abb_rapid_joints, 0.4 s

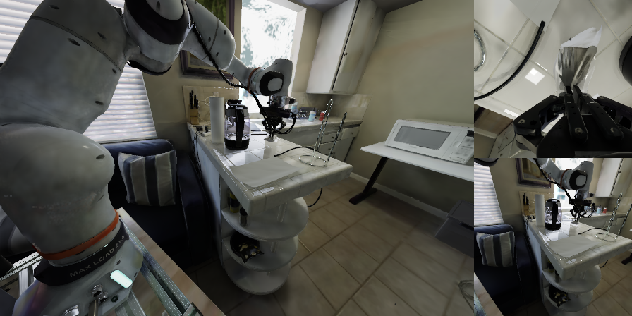R joints 15 35 -34 -83 31 120 -38, 743 -113 90, 20 10 -97, -20 98 6, 9. Camera 26 -373 288, 75 51 -42, 57 -82 3
MoveAbsJ [15.3,34.8,-34.4,-82.8,31.1,120.4,-37.9], vmax, fine, tool0;
g_MoveTo 9.4;

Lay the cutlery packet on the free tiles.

MoveAbsJ [4.2,51.7,-26.6,-56.7,34.6,111.9,-45.5], vmax, fine, tool0;
g_MoveTo 0.4;
